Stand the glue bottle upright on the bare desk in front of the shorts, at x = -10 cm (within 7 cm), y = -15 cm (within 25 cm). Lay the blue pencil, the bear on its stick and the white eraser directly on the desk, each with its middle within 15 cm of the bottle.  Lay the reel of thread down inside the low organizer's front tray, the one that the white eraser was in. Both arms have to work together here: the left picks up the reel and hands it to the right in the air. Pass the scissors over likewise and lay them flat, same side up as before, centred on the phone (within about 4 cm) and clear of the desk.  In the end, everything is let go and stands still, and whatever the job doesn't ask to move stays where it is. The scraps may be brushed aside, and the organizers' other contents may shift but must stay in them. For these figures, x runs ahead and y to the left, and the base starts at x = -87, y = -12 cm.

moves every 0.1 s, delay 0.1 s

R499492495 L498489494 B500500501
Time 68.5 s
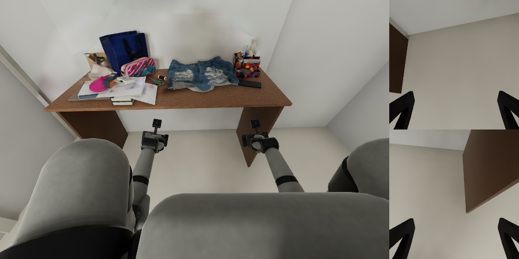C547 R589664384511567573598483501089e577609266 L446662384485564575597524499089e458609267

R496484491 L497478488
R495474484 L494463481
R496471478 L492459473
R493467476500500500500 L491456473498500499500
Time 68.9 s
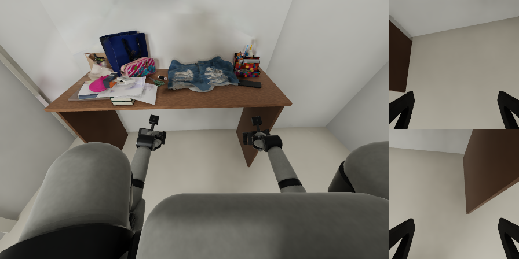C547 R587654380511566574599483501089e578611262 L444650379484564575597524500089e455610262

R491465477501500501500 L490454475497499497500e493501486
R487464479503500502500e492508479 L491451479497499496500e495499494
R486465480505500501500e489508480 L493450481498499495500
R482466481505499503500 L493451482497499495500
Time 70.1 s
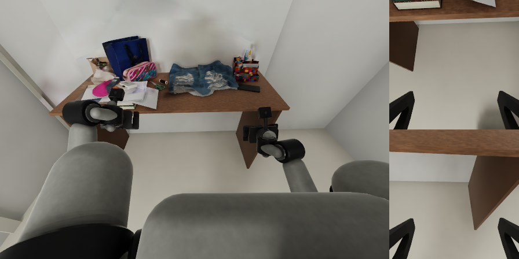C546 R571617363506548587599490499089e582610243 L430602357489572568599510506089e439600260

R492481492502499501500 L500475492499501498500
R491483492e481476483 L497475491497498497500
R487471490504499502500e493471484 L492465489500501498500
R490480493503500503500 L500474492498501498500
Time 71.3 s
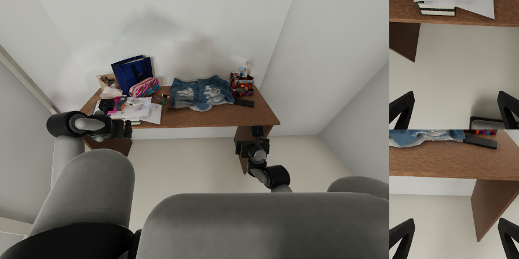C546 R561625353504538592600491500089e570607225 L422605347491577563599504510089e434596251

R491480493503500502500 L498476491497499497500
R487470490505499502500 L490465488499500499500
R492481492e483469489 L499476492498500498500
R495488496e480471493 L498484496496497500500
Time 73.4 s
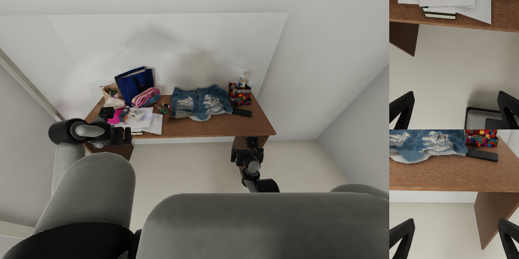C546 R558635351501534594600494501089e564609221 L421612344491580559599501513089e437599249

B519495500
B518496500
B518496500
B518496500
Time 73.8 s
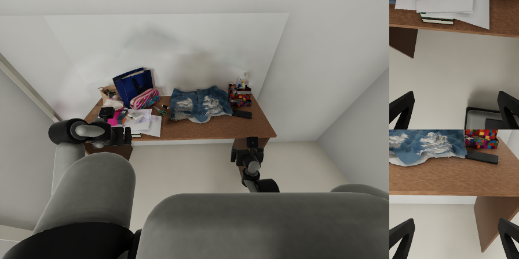C546 R558634352502534594600494501089e564608222 L421612345491580559599501513089e437598250

B519495500
B519495500
B519495500
B519495500
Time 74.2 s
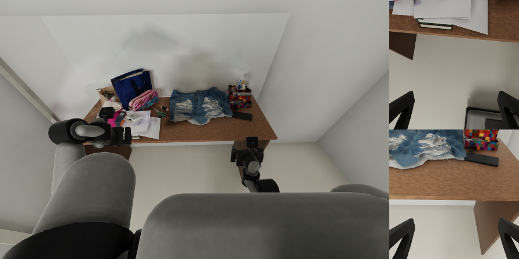C546 R560635350503534594600494500089e564609220 L423613344492580559599501512089e437599249

B518495500
B518495500
B518495500
B519496500
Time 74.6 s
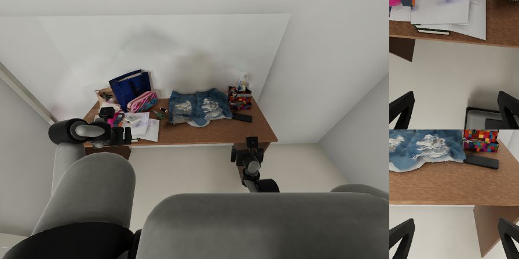C546 R559633353501534594600494501089e565607223 L422611345491580559599501514089e438597251

B519496500
B519496500
B519495500
B518495500
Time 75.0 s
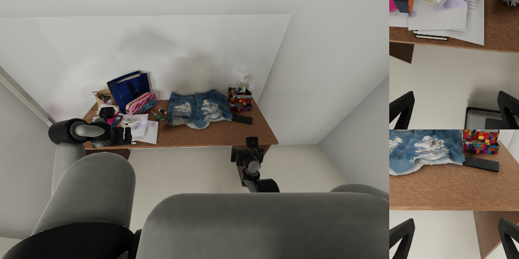C546 R556635351502534594600494500089e561609221 L419613344492580559599501513089e434599249

B518495500
B518495500
B519495500
B519495500
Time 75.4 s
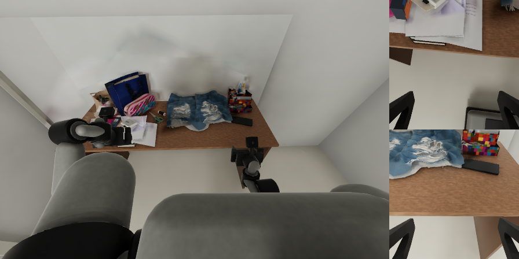C546 R560635353501534594600494501089e566609223 L423613345491580559599501513089e439599250

B519495500
B519496500
B518496500
B518496500
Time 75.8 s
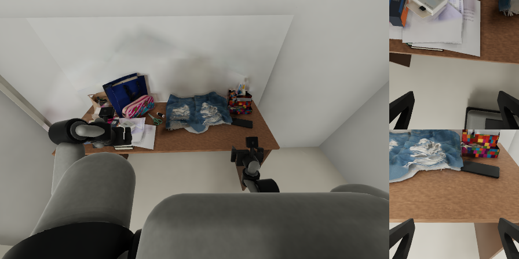C546 R559633350501534594600494501089e565608220 L422611343491580559599501513089e438598248

B518495500
B519495500
B519495500
B519495500
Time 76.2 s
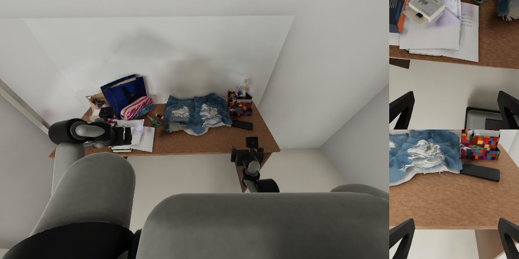C545 R558633353501534594600494501089e565607223 L422610344491580559599501514089e438597249

B519495500
B518495500
B518496500
B518496500
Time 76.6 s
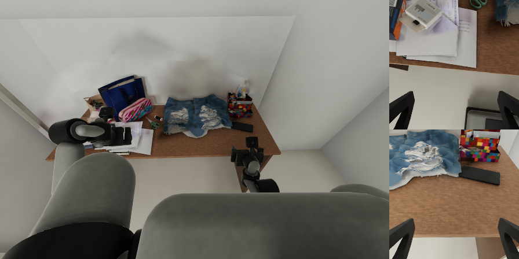C546 R558630351502534594600494501089e564604221 L421607344491580559599501513089e437594249

B519496500
B519495500
B519495500
B519495500
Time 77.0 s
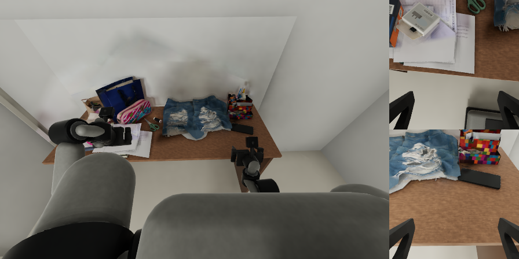C546 R555639348502534594600494500089e560613218 L418617341492580559599501513089e434603246

B518495500
B518495500
B518495500
B519496500
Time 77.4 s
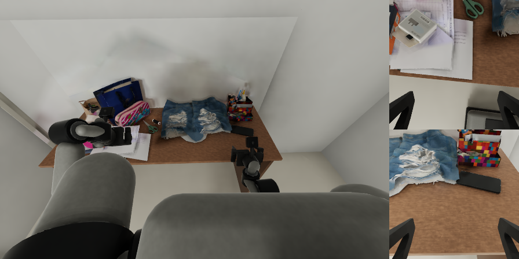C546 R558632352502534594600494500089e563606222 L421610345492580559599501513089e436596250

B519496500
B519496500
B519495500
B518495500
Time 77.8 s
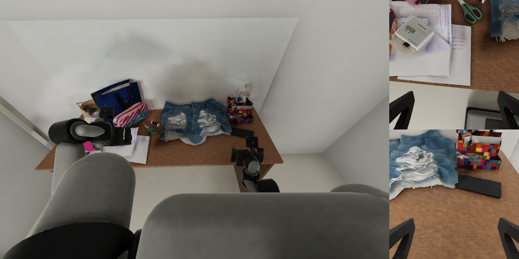C546 R559632352501534594600494501089e565607222 L422610344491580559599501513089e438597249

B518495500
B518495500
B519495500
B519495500
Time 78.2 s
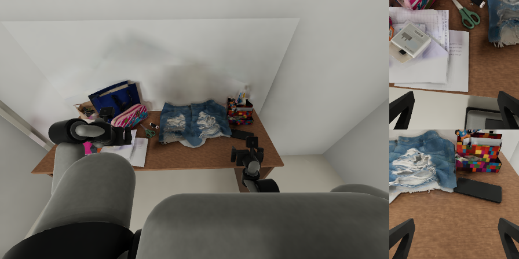C546 R556634350502534594600494500089e561608220 L419611343492580559599501513089e435598248

B519495500
B519496500
B518496500
B518496500
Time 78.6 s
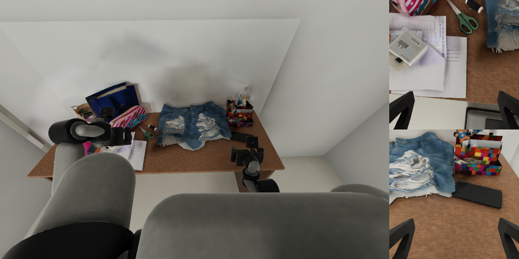C546 R557638354501534594600494501089e564612224 L420616345491580559599501514089e437602250

B518495500
B519495500
B519495500
B519495500
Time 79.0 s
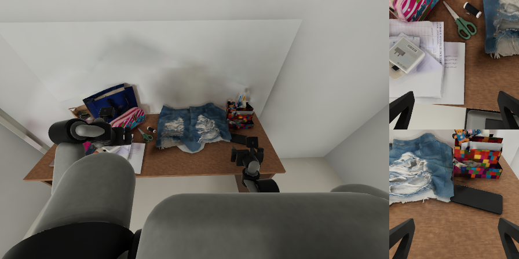C546 R556634350502534594600494501089e562608220 L419612343491580559599501513089e435598248

B519495500
B518495500
B518496500
B518496500
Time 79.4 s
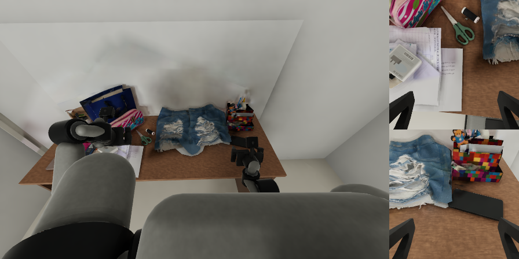C545 R556631352502534594600494500089e561605222 L419608346492580559599501513089e434595251

B519496500
B519495500
B519495500
B519495500
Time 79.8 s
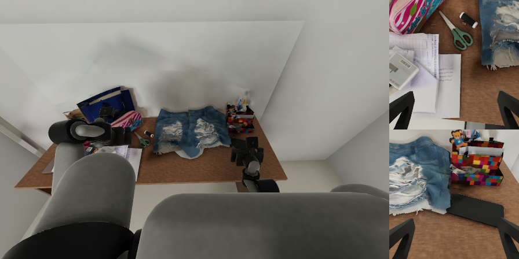C546 R556635352501534594600494501089e562609222 L420613345491580559599501513089e435599250

B518495500
B518495500
B518495500
B519496500
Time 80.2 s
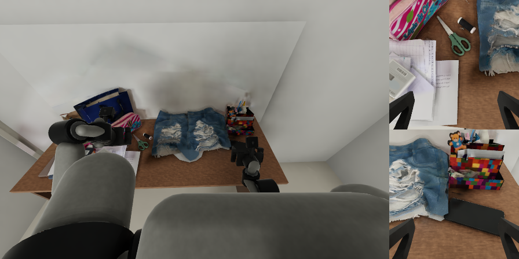C546 R559634349502534594600494500089e564608219 L422612342492580559599501513089e437598247

B519496500
B519496500
B519495500
B518495500
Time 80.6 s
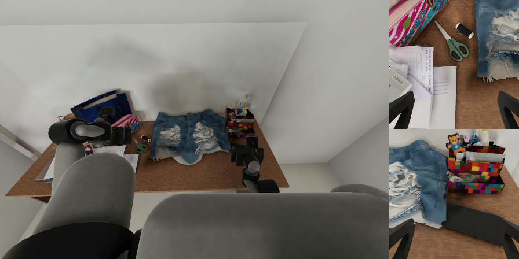C547 R558633348503534594600494500089e562607218 L421611342492580559599501512089e436597247

B518495500
B518495500
B519495500
B519495500
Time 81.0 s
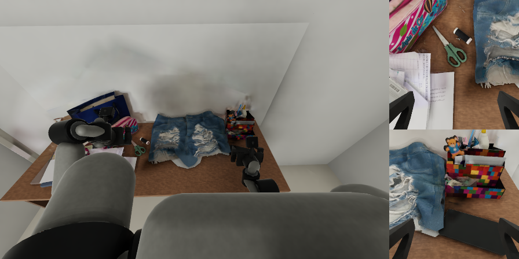C546 R555634351502534594600494500089e560608221 L419611345492580559599501512089e434598250

B519495500
B519496500
B518496500
B518496500
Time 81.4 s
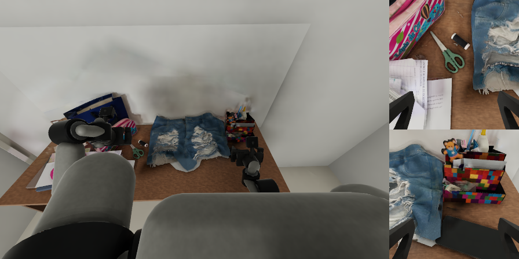C547 R557637350501534594600494501089e563611220 L420614342491580559599501513089e437601248

B518495500
B519495500
B519495500
B519495500
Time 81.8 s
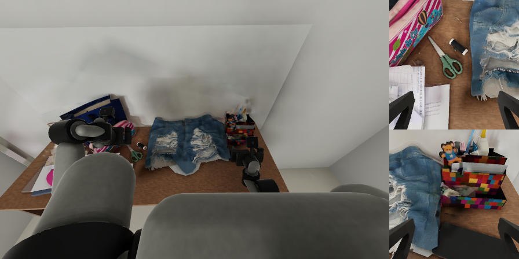C546 R556634350502534594600494500089e560608220 L419611344492580559599501512089e434598249

B519495500
B518495500
B518496500
B518496500
